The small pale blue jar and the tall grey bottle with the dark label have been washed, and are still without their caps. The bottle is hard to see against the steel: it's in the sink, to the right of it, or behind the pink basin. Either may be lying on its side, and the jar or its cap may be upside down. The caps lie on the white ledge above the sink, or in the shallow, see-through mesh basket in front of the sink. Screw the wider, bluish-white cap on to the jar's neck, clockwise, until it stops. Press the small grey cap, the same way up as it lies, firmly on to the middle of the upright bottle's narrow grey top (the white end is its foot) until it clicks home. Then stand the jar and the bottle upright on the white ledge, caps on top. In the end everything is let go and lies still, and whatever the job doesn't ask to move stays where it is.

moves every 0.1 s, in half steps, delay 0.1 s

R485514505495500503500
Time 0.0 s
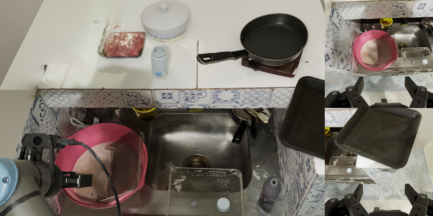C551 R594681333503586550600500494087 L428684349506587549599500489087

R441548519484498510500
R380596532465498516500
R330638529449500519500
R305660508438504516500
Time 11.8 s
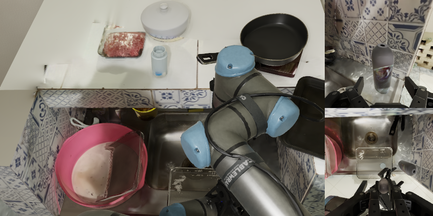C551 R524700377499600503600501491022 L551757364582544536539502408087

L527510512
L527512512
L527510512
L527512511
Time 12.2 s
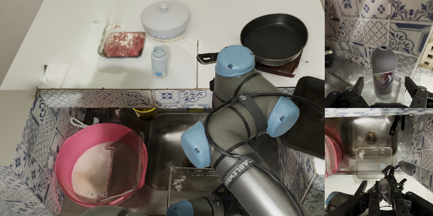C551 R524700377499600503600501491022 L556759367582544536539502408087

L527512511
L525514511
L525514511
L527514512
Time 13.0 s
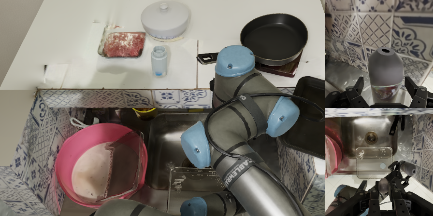C551 R524700377499600503600501491022 L565763370582544536539502408087

L505504503500502500460
L502504500498500500460
L500502502498500500460
L500502500498500500460
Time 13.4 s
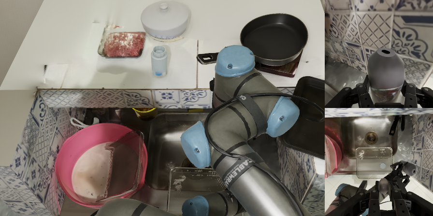C551 R524700377499600503600501491022 L566764371583544536539502408062

L500502500500500500460
L500492500500500500460
L498482500
L476456503502496498490
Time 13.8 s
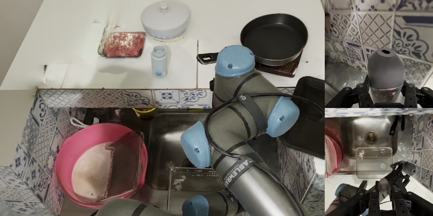C551 R524700377499600503600501491022 L566763371583544536539501408061

L455436508503490495490
L426426516505482493490
L414430521505480493490
L403432525505476493490
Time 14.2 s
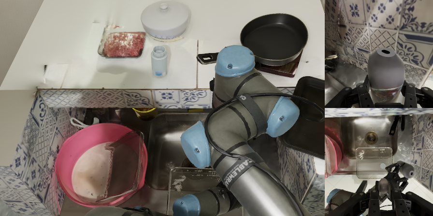C551 R524700377499600503600501491022 L557753373581541542545502411061

L403432525507476492490
L406432531503476497490
L410434536500478502490
L423434539497484507490
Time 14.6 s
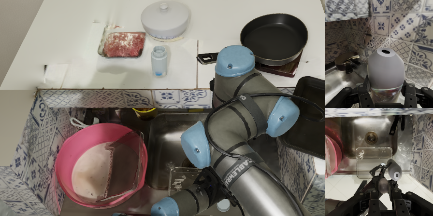C551 R524700377499600503600501491022 L539741378575538555558502419061

L435438539497490507490
L456452526499496504490
L470464515
L487482505
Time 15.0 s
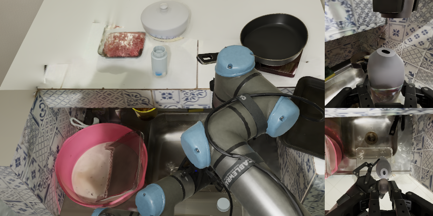C551 R524700377499600503600501491022 L529732383570541559563503423061

L494490501
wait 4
R500504508
R499506515498500500490
R498512517
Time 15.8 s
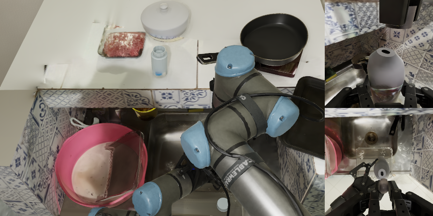C551 R524700378499600503600501491022 L527729384570541559563503423061

R499514515
R500518510498500500490
R502522508
R501522504
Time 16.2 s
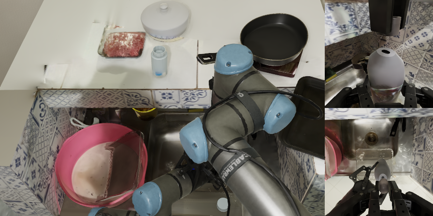C551 R524703380499600502600501491022 L527729384570541559563503423061

R500522502
R500514502
R500514502
R500516502
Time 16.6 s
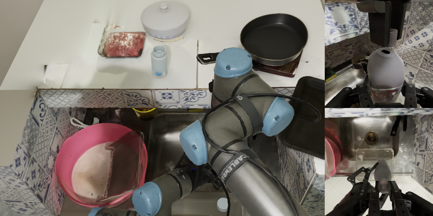C551 R524706381499600502600501491022 L527729384570541559563503423061

R500516502
R500514500
R500514500
R500516500
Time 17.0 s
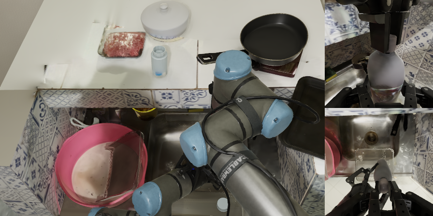C551 R524708381499600502600501491022 L527729384570541559563503423061

R502514500
R502514500
R500512502
R500514500
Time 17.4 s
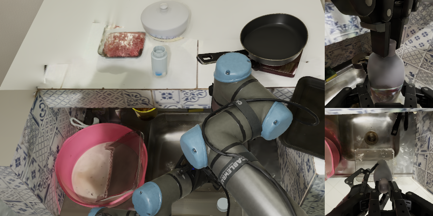C551 R524709381499600502600501491022 L527730384570541559563503423061

R502514500
R500500500
R500500500500500500490 L502496502
L502496502
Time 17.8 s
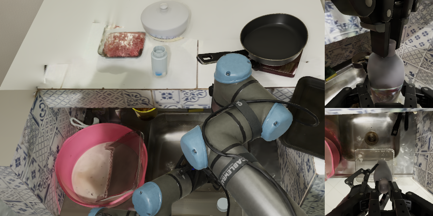C551 R524709381499600502600501491022 L527730384570541559563503423061

R500504500
R500502500
R500500500
R500498500
hold
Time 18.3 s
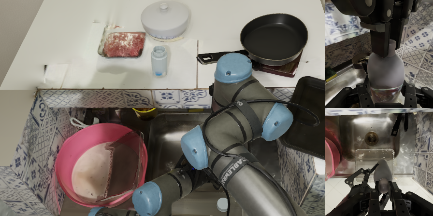C551 R524709381499600503600502491022 L527729384570541559563503423061

R500498500
hold
R498498500
R498496500
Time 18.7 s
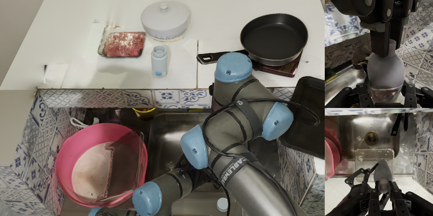C551 R524709381499600503600502491022 L527729384570541559563503423061

R498496500
R498494500
R498494500 L498504498
R498494500 L498504498
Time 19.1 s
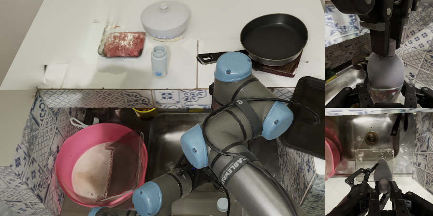C551 R524708381499600502600501491022 L527729384570540559563503423061

R498494500 L498506498
R498492502 L498506500
R498492502 L498506500
R500500500 L498506500
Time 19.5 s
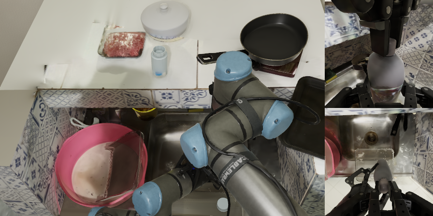C551 R524708381499600502600501491022 L527728384570540559563503423061

R500500500 L498508498
L498506498
L498506500
L498506500
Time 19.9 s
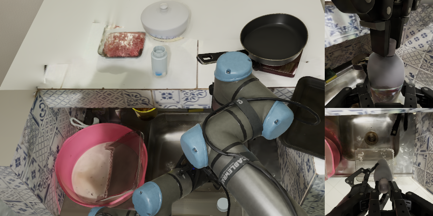C551 R524708381499600502600501491022 L527729384570540559563503423061

L498506500
R500496500500500500529 L498506500
R500496500500500500529 L498506500
R500498500500500500529 L498506500
R500502500500500500521 L498506500
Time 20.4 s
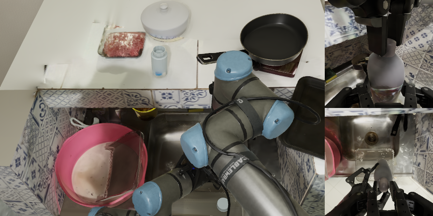C551 R524707381499600503600502491036 L527729384570541559563503423061

R502486498500500498530 L498504500
R503470495500500498523
R512440487500500500522
R520426479500500500510
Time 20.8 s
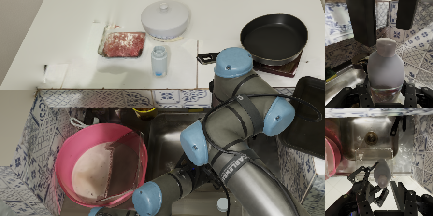C551 R524705380499600502600501491063 L527729384570541559563503423061

R521432475
R518450480
R510478490
R505490497
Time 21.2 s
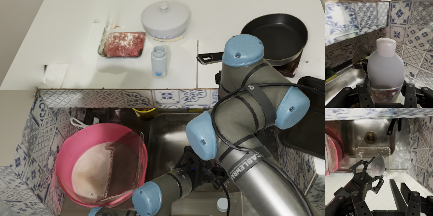C551 R527693376499600502600501491073 L527729384570541559563503423061

hold
hold
L487488505500498500490
L473478510500494500490
L447454520500486500490
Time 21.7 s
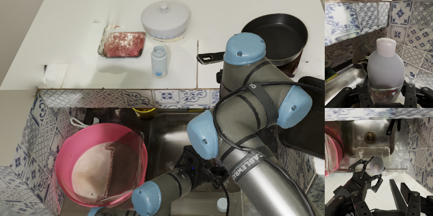C551 R528692376499600502600501491073 L526728385569541559564503423061

L432442527500480500490
L413426535500476500490
L410422538500474500490
L404416539500474500490
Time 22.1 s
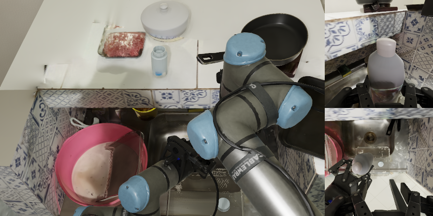C551 R528692376499600502600501491073 L513718390561542567573503432061

L404418539500474500490
L404418539500474500490
L406416539500474498490
L408414536500474498490
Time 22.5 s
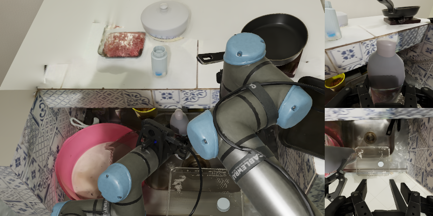C551 R528692376499600502600501491073 L495703397549542576584502445061

L406414537500474500490
L407412534500474500490
L409412534500476500490
L411410534500476500490
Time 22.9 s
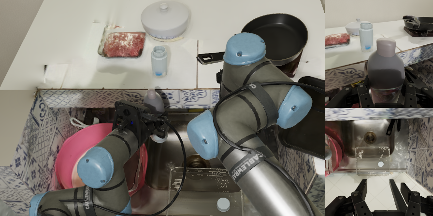C551 R528692376499600502600501491073 L477688404536542583592502460061

L410412536500476500490
L410410538500476500490
L412410539500476500490
L424412555500478500490
